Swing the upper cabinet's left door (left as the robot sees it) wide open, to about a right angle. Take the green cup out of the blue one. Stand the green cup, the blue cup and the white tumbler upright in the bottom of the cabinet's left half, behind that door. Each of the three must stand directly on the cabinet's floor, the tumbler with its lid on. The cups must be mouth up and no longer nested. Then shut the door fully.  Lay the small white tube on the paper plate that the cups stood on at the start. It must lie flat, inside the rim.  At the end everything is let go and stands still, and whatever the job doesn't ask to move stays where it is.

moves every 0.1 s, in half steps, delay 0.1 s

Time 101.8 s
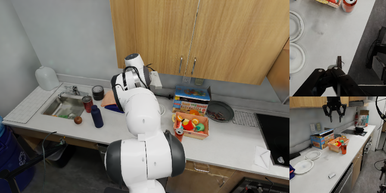C542 R506683427522597503510501400056e500607306

R484578479507530522500
R481582482509532522500
R480584484509532522500
R482588485509532522500
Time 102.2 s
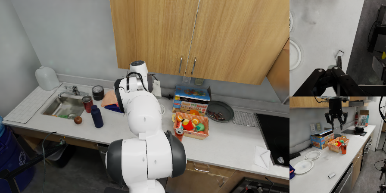C542 R501694424510600500496500400056e501607306

R483592487511532521500
R485596490511532521500
R494572493510526514500
R493572495510524514500
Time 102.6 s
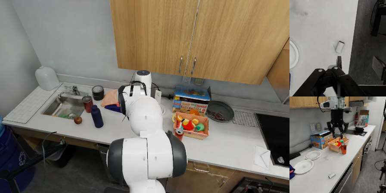C542 R496707422498600500484500401056e501607307

R491576501511526515500
R489588502511528517500
R496576500510524512500
R495580502510524512500
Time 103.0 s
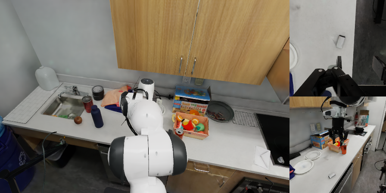C542 R493717422489599503476500403056e502608308

R493582506510526512500
R492590505511528515500
R496576505511522511500
R497580507511522511500
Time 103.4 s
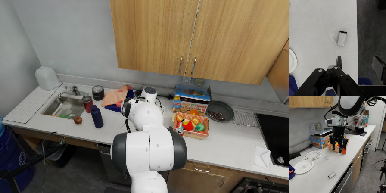C542 R490730423480598507464499407056e503610314

R494582511511520511500
R489588511513520511500
R495574509512516509500
R497578509512516509500
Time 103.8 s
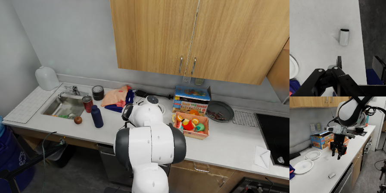C542 R487742424473595512455499411056e504612320

R498574510512516509500
R501572509512516507500
R506566507511514504500
R509552505508510501500
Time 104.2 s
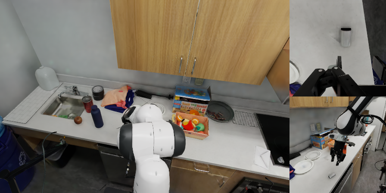C542 R484752426467593518448498414056e505616327

R511542504508508501500
R511532504509508499500
R512526507509506499500
R512524507507506498500
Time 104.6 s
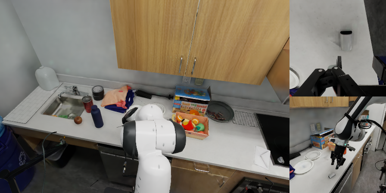C542 R483758426465591520445497416056e507619331

R512522507507506498500
R514520509508506496500
R514520509508506496500
R514518509508504496500
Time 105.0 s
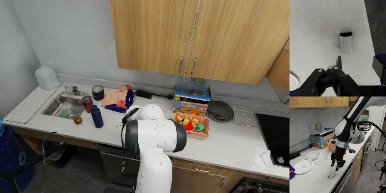C542 R482761426464591522443497418056e508620333

R516512508506502496500
R519508507507502494500
R519504507507502494500
R517502506507502494500
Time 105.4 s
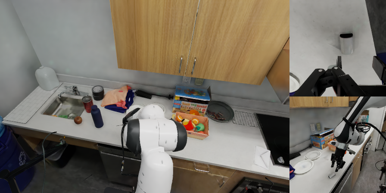C542 R482762427463590522443497418056e509621334

R518500504505502493500
R518500504505502493500e492498499
R516502502504500495500
R511502498
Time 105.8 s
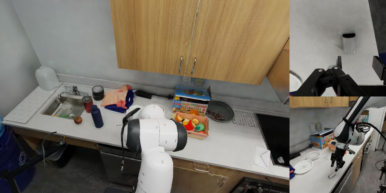C542 R483762428464590524442499418056e509621334

R508502496
R504502495
R500502496
R498500495
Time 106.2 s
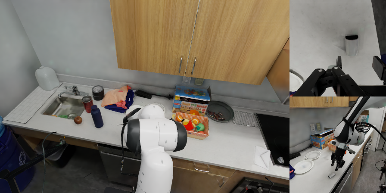C542 R484763428465590525443500418056e509621334

R500500496
R500498496
R501498496
R503496499
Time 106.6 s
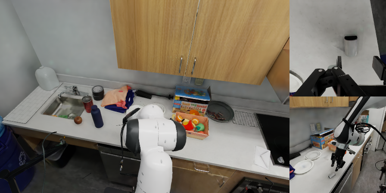C542 R484763427465591524443500418056e508621334

R501496498
R501496498
R500496500
R500496500
R500496500
R500496500
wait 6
R491524507500490500500
R484542515500482500500
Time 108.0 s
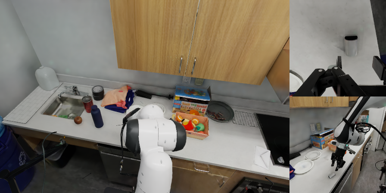C542 R484763427465591525443501418056e508622335

R480556520498478499500
R478558526497480501500
R480558531499486502500
R482554530499490502500
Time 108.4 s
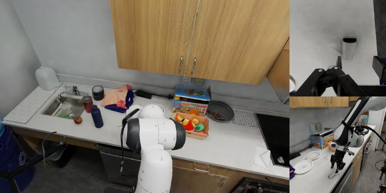C542 R481768427464591521450501413056e509624338

R485550529499494502500
R488544527
R490540528
R491538529
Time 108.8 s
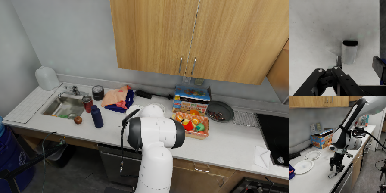C542 R480772428463591520452499412056e509627341

R492536527
R492538527
R493532525
R495528524
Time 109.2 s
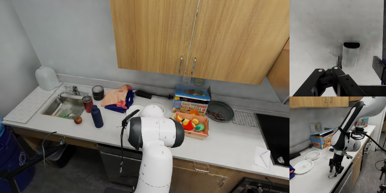C542 R479774429463591520452499412056e510629343

R496522522
R498520523
R498518523
R499518521
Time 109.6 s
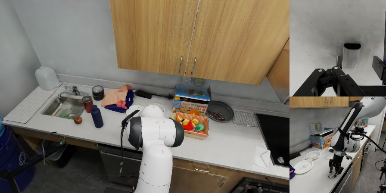C542 R478775429463591520452499412056e510631344

R497518518
R498514512
R499508508
hold
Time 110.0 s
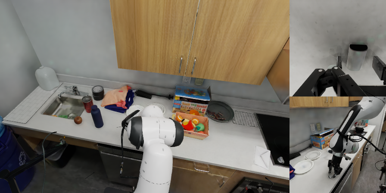C542 R478778432463591520453500412056e510632346

hold
R501494498
R500494496
R500496496
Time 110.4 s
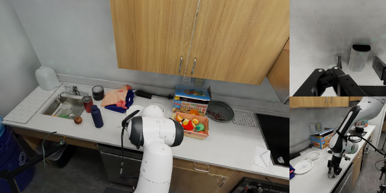C542 R478778432463591520453500412056e510633347

R500496496
R500496496
R500496494
R500496494
R500496494
R500496494
R500496494
R500496494
R500496496
R500498496
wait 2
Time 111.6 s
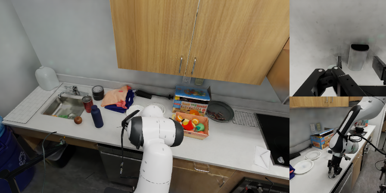C542 R478777432463591520452500412056e510633346

hold
hold
hold
R499500502500500500460
R499500502500500500460
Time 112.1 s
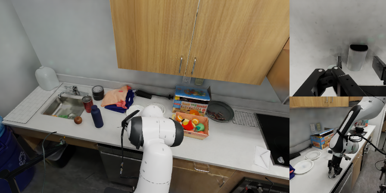C542 R478777431463591520452500412054e510632346

R499500502500500500460
R499500502500500500460
R501500503500500500466
R501500503500500500473
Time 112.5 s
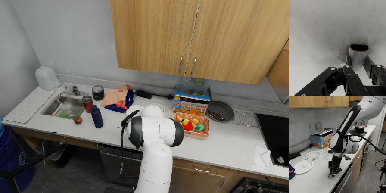C542 R478777431463591520452500412026e510632346

R501500503500500500473
R501500503500500500473
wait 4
R501474503
R501446503
R502414524500506500490
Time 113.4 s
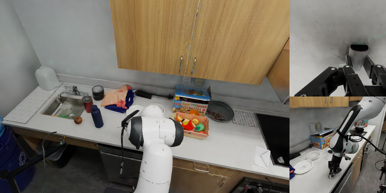C542 R478775433464591521452501412026e509631345

R501390539499512502490
R499410559497520501490
R498438574497524503490
R496472584497526503490
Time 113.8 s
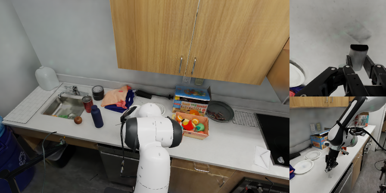C542 R479762440466591525446503416026e506627341

R497500561495518502490
R498514568494518504490
R500520579494520504490
R500522596494524504490
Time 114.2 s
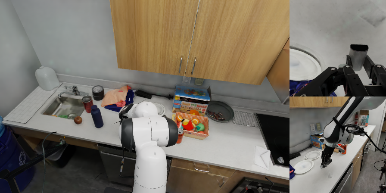C542 R479757449469591529436503423026e503627342

R498522578497518503490
R497524582497518503490
R498524587497520503490
R501522601497524503490
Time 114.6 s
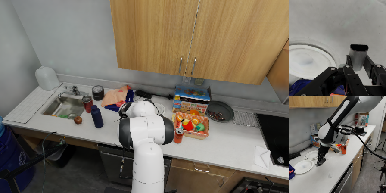C542 R479757462472590533427502432026e500633347

R500522579495518502490
R499524583495518502490
R501526590495520502490
R503524601497524501490
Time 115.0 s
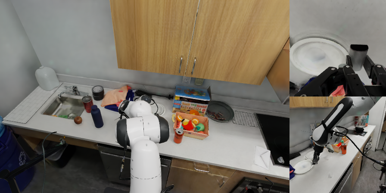C542 R479756473476590535419501441026e496639351

R502526582497518501490
R501528584496518500490
R501528590496520500490
R503526601496524500490
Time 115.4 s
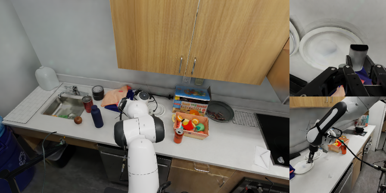C542 R479756484480590538413501451026e493646356

R502528582497518501490
R502544582497518501490
R503558582496518500490
R504560574496516499490
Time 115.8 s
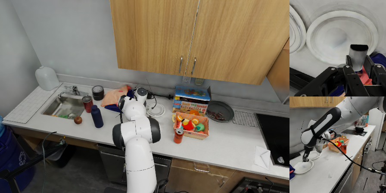C542 R479756494483590540409500460026e491655360

R503572561498512499490
R500578545498506499490
R501578532
R504568523
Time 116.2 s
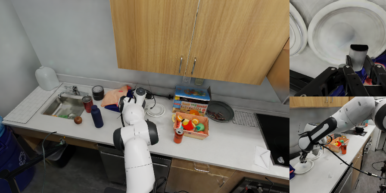C542 R479764502486590541406500466026e489667364

R506560517
R507552511
R508546507
R509544505
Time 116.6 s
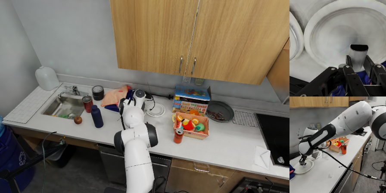C542 R479768503486590541406501466026e489673365

R509544503
R510544502
R513544500
R513538500
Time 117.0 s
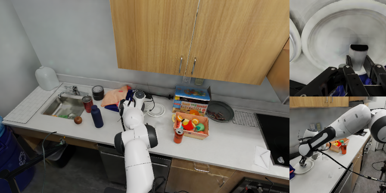C542 R478771504486590541406501466026e489676365

R513532500
R511528500
R511526500
R511526500
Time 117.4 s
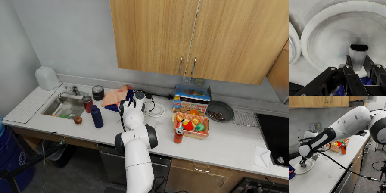C542 R478772504486590541406501466026e490678366

R511526500
R511524500
R506516500
R501508503
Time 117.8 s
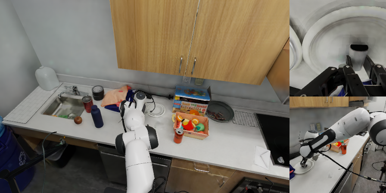C542 R480776504486591540406500466026e490680366

R496500500
R496496500
R496494499
R497496497
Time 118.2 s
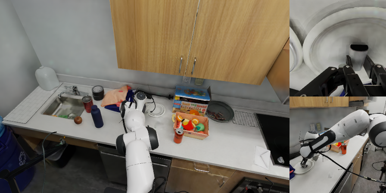C542 R480776504486591540406500466026e491681366

R497498497
R499500497
R500500496
hold
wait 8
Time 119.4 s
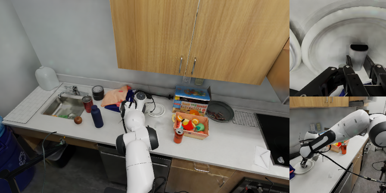C542 R480776504486591539406500466026e491681366

R500496500
R500494500
R500496500
hold
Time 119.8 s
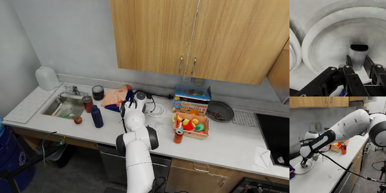C542 R480776504486591539406500466026e491681366

hold
hold
hold
hold
R499502502500502500535
